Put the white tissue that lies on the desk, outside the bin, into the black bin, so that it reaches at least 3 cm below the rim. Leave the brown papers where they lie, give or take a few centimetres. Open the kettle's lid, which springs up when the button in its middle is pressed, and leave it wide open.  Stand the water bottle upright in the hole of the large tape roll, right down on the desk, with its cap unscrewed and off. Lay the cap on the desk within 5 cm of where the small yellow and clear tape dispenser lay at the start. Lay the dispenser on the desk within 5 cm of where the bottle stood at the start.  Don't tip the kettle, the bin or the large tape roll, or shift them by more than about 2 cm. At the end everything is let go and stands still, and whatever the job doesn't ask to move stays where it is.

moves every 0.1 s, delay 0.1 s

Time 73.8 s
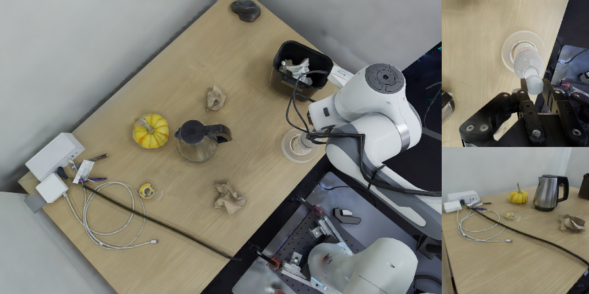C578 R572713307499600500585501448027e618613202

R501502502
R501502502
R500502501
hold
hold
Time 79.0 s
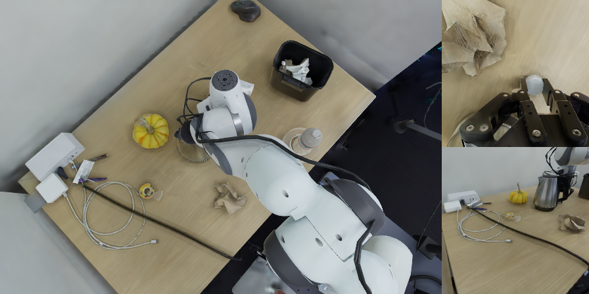C578 R504766330503600500593497463027e544636240

R502501508501500503490
R501500508501500503490
R501500508501500503490
R502501507
R502501504
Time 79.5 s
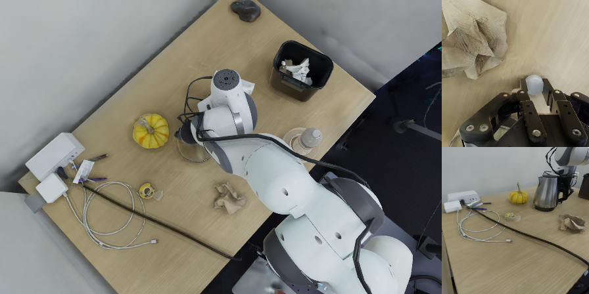C578 R504766331501600500593499463027e544636240

R501501502
hold
hold
hold
hold
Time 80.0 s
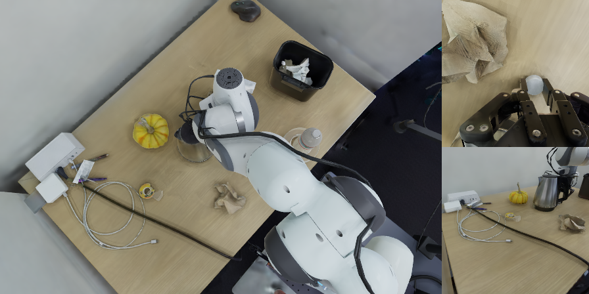C578 R504766332500600500593500463027e544636241

hold
hold
R500500500500500500523
R500500500500500500523
R500500500500500500523
R500500500500500500515
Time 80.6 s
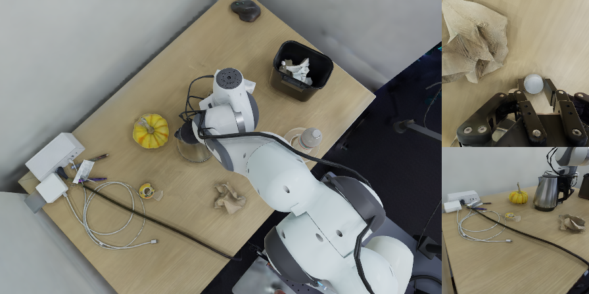C578 R504766332500600500593500463043e544636241

R500500500500500500507
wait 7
R500489500
R500479500
R501458499500500500495
R502440497499500500495
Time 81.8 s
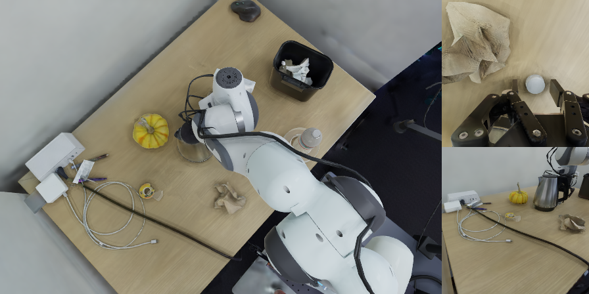C578 R503764333500600502593501463048e545635240

R504424494498500499489
R505416491498501499492
R506414489498501498487
R506416488499502498492
R502419484499502498487
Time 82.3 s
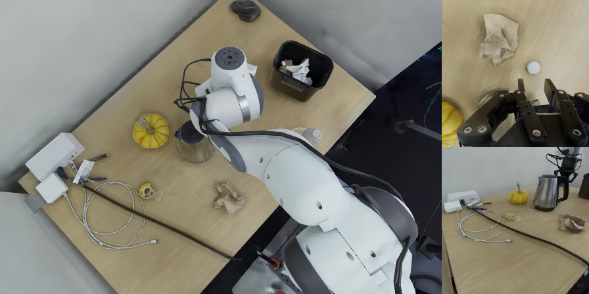C578 R502737334498600501594502465029e553626235

R498422481499502497492
R488429473499502497487
R480436467499502497493
R475453464499502496488
R474467463499502496493
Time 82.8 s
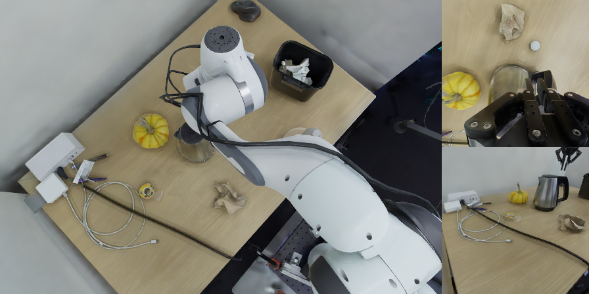C578 R493712326497600500594503465013e560620229

R475478465500503496493
R478486468500503496492
R482490472500503496494
R487492476500503496500
R492492480500503496500
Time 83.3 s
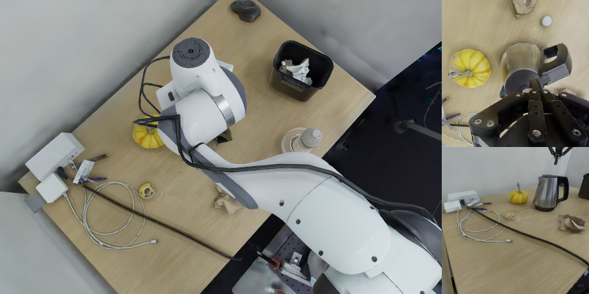C578 R480708314497600500594503465000e559619225

R496493484501502496500
R501493489501502496500
R503496491501502496500
R504498493501503496500
R504500494501503497500
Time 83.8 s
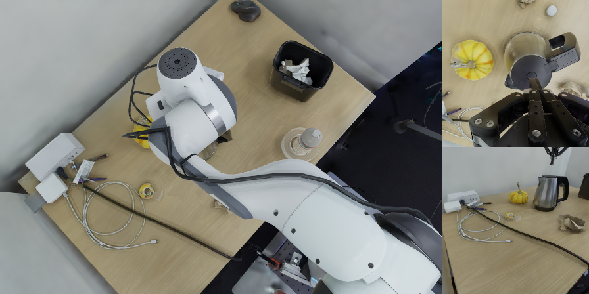C578 R477708310497600500594502465000e558619224

R504502494501503497500
R504504494501502497500
R503506494501502497500
R504506495501502497500
R505505497501503497500
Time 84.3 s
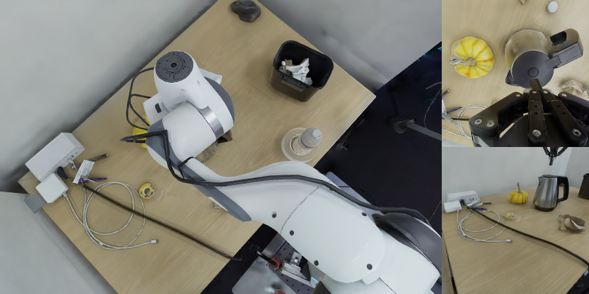C578 R475709309498600499594502465000e558619224

R506503498501503497500
R506502499501503497500
R506501499501502497500
R506501499501502498500
R506501499501502498500
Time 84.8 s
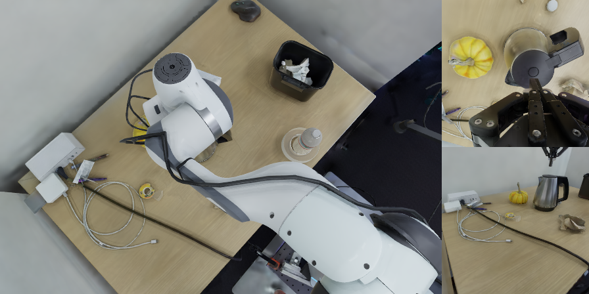C578 R476710309499600499593501464000e558620224

R505500498
R503499498
R502498498
R502498498
R501498498
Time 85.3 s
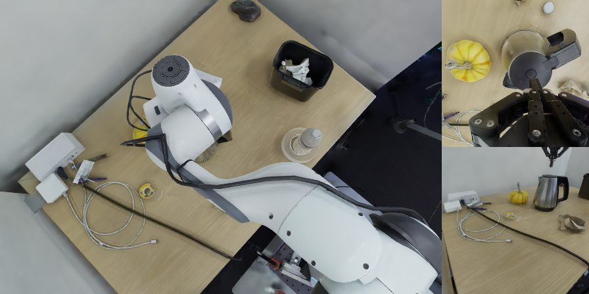C578 R476710309500600500593500463000e558620224

R501498498
R501498498
R501498498
hold
hold
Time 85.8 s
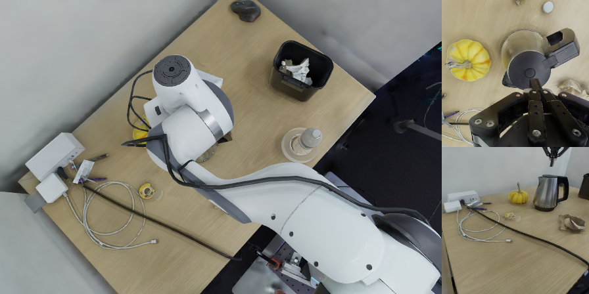C578 R477709308500600500593500463000e558619224

hold
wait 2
R499504502
R499507503
R498508503
R498510504
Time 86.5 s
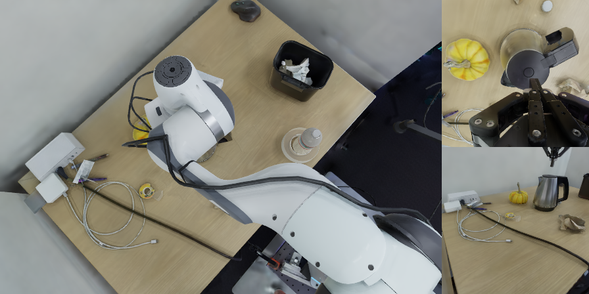C578 R477710308500600500593500463000e559619223

R497511505
R496511506
R496512506
R495513507
R495513507
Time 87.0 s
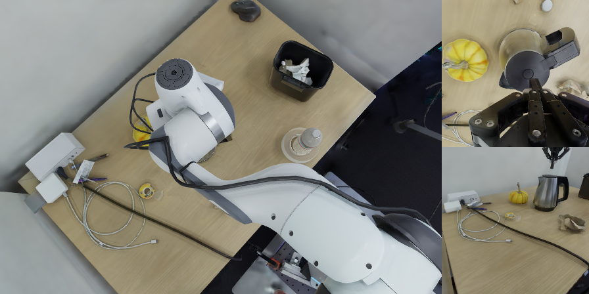C578 R478713307500600500593500463000e558619223

R495514507
R495514507
R495513507
R495513506
R495514506
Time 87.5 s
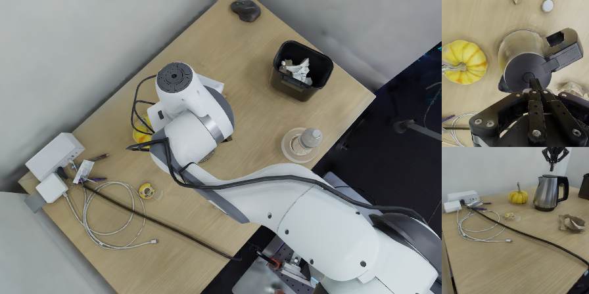C578 R478716308501600500593499463000e558620224

R495513506
R494514506
R494515506
R494513506
R494513506
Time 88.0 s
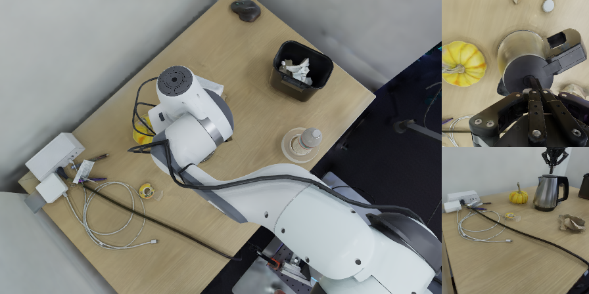C578 R478719308501600501593499463000e557620224

R494512506
R494511506
R494512506
R494512506
R494514506
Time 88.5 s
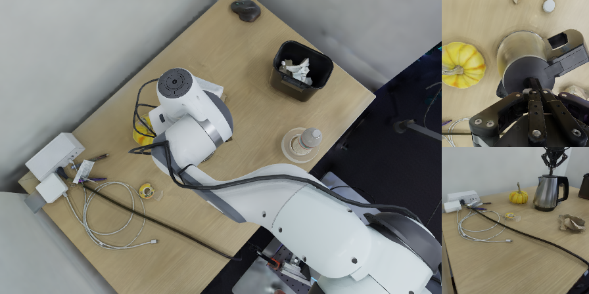C578 R478720308501600501593499463000e557620224

R494516506
R495518506
R500500500500500500500
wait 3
R500493500
R500486500
R498472500
R496459499
R488447499
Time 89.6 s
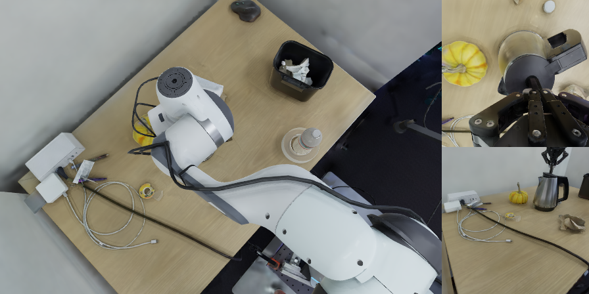C578 R477715307501600501593500463000e558619223

R481440499
R473441499
R468444500
R467454500
R466462503
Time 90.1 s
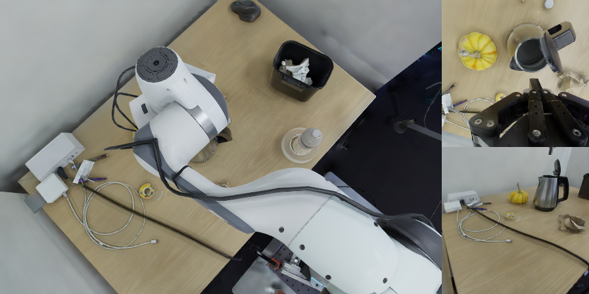C578 R471692305499600501593501463000e558619223

R471474505500500498540
R475483506500500498540
R481492506499500498540
R485498505498501499540
R488501505498501499540
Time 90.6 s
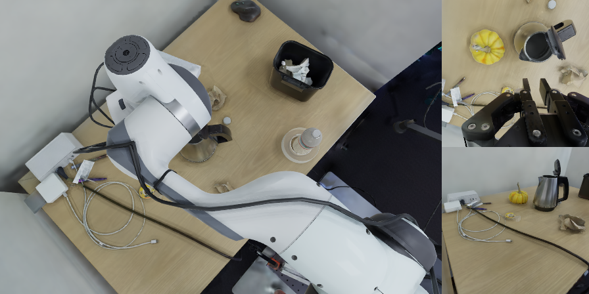C578 R465684304501600503593500463029e554621224

R490502505498501500540
R491502504498500500540
R491502503498500500540
R492501504498500500532
R492499504499499501524
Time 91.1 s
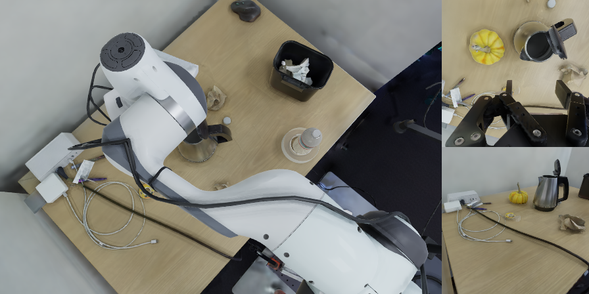C578 R464686305502600501592499462073e552623225

R494497503500499501514
R497496501500499501506
R500496499
R501498499
R502499499
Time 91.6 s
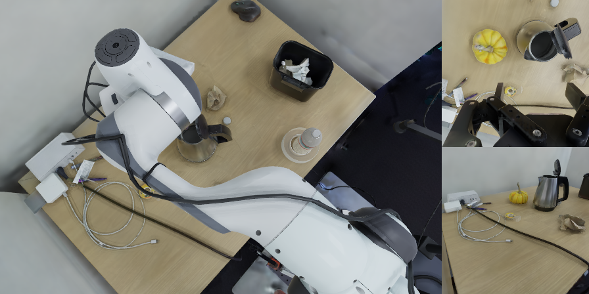C578 R462685306501600501593499462088e550624226

R502500499
R502500499
R502500498
R501501498
R501500498
R501500498
R502500498
R502500498
R502500498
R502500498
R502500498
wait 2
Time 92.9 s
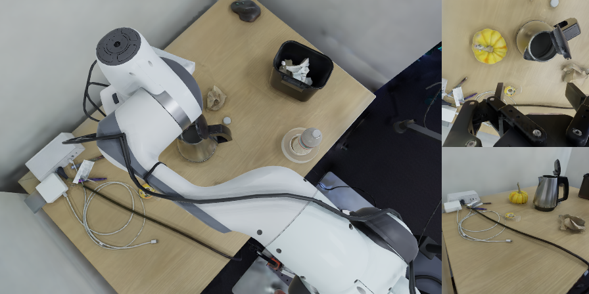C578 R463685306501600501593499462088e550624226

hold
hold
hold
R498501501
R498501501
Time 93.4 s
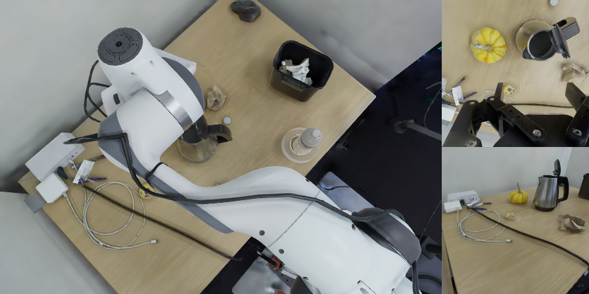C578 R463685305501600500593499462088e551624226

R498501502
R499501502
R499501502
R499500502
R499500502
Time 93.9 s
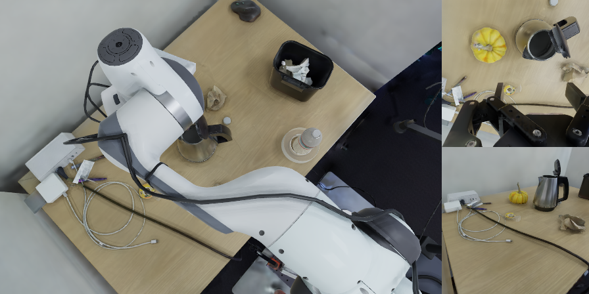C578 R463685305501600500593499463088e551624226

hold
hold
hold
hold
hold
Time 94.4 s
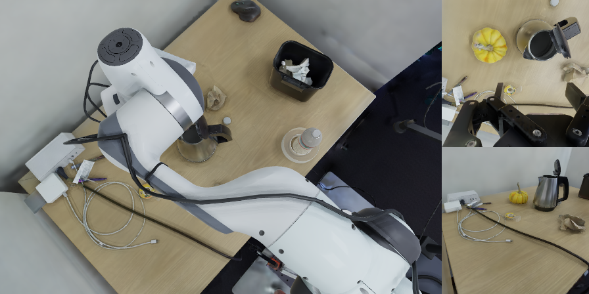C578 R463685305501600500593499463088e551624226

done
